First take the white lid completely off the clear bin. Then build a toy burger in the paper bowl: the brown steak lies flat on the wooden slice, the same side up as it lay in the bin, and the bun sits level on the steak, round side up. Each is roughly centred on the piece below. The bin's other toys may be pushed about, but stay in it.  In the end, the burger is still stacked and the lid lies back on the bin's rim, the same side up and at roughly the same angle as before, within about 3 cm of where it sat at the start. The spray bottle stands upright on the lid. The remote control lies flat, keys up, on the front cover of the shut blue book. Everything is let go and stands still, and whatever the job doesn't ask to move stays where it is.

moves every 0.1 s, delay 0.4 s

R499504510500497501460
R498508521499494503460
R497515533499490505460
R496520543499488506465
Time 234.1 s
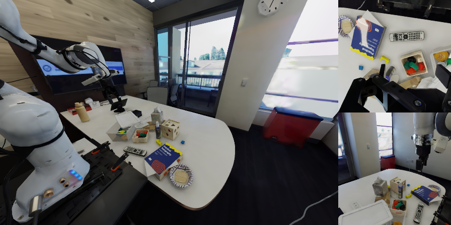C526 R413559401527596488412529537087e367455298

R495522546498487506474
R495524548498486507483
R495524550498486507491
R496523549498486506500
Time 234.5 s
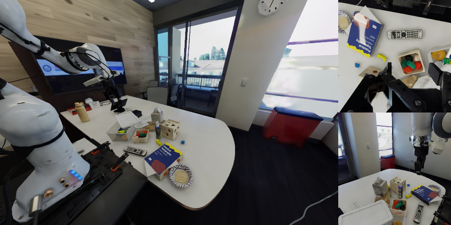C526 R412561405525596490410527533063e369454302

R497523550498486506500
R497524550498485506500
R497524549498485506500
R497524550499485505500
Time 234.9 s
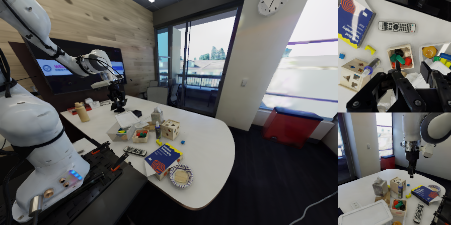C526 R410568417520598492405521521041e376451316

R497524551499485505500
R496524550499486505500
R495524550499486506500
R495525551499485506500
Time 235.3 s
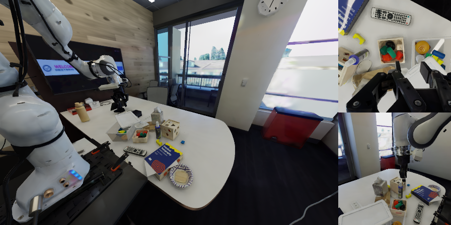C526 R409575429514599494401515508040e383452330

R495524550499485506500
R495525551498485506500
R496525552498485507500
R497523547497486506500
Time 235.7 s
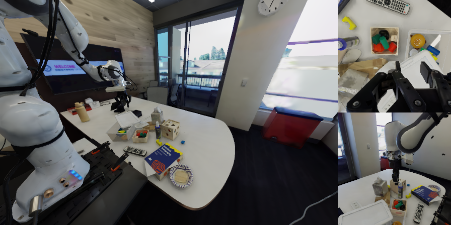C526 R407582441509599494400509495040e390455343

R497523546497486506500
R497523547497486506500
R496523546498486505500
R496524548498485505500
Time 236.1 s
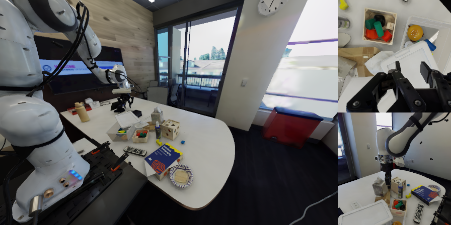C526 R405588454503600494402502482040e396461356

R496525548498485506500
R496524548498485506500
R496524549498485506500
R497525550498485506500
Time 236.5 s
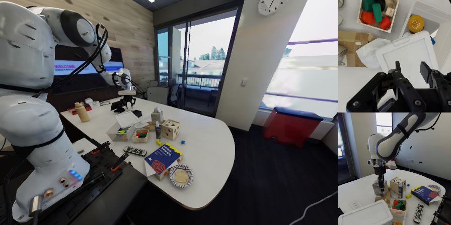C526 R404595466497600493405495470040e401469367

R497524549498486505500
R498523546499487505500
R498521541499489504500
R499518536499490503500
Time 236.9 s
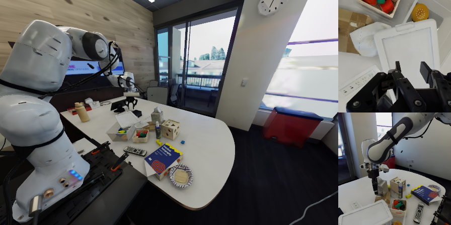C526 R402601478492599492410489457040e405480377

R500514530499491503500
R501511526499493502500
R502508521499494501500
R502507517499495501500
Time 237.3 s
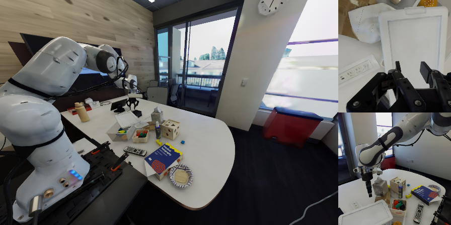C526 R400608489487599490417484447040e407492386

R501506515500495501500
R501506514500495500500
R502505511500496500500
R502503507
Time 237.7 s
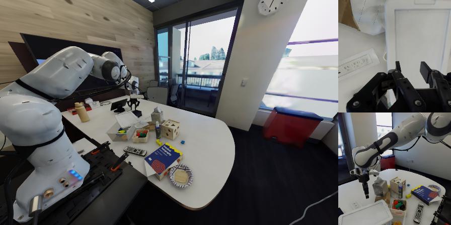C526 R400611495485598489420481443040e407501391

R503501504
R504499501499499499500
R504498499
R504498499
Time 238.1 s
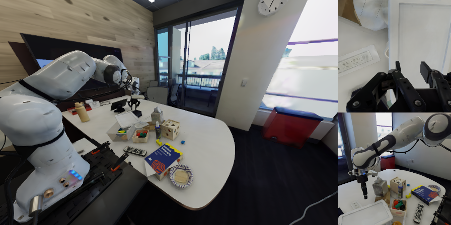C526 R399612498483598489422480441040e407505393

R503499499
R503499499
R503499499
R503499499
R502499500
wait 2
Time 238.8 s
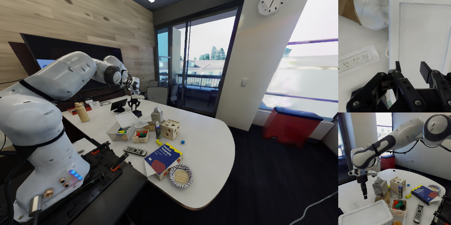C526 R400613498483598488422480441040e407506393

hold
hold
hold
R497507508501501500500
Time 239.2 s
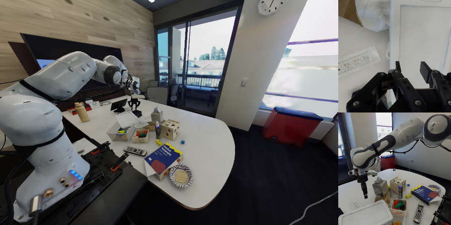C526 R400612497484598488422480440040e407506393

R494513516502502500500
R490525523503502500500
R488535527504503501500
R488537527504503500500
R491540525504503500500
R494539523504502499500
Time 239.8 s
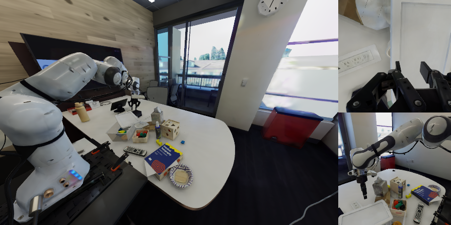C526 R399613499484598488422480440040e406508394

R498528520503502499500
R501526516503502499500
R503522513503501498500
R504519509503500498500
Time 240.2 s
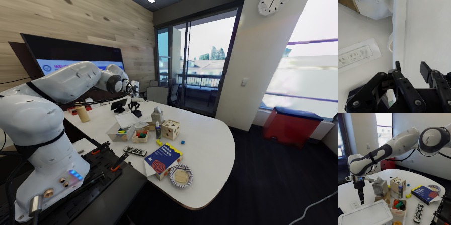C526 R395624504482598490423480440040e404519397

R503518508502500498500
R503515507503500498500
R502514507503499498500
R502512507502499498500
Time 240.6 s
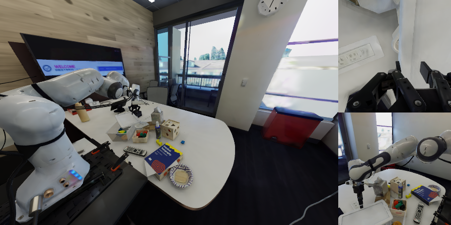C526 R395632506482598491422480441040e402528399

R502509506
R501506505502500499500
R500503502501500500500
R499501499
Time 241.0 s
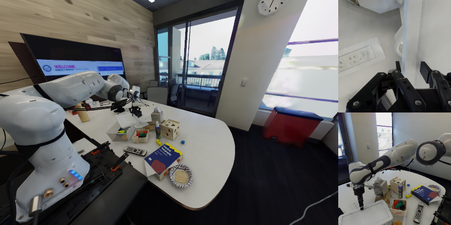C526 R395636507482598491422481441040e401532399

R499500498500500501500
R499500498
R499500498
R499500498
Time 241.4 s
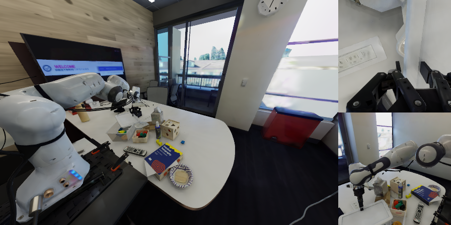C526 R395637507483598492422481441041e400534399

R499500498
R499500498
R499500498
R499500498
R499500498
R499500498
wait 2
R500500499500500500460
R500500500500500500460
R501500500500500500461
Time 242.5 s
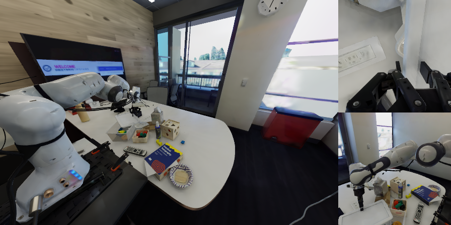C526 R395637507482598492422480441041e401533399

R502502500500500500471
R502503500500500500476
R502502500500500500476
R502502500500500500476
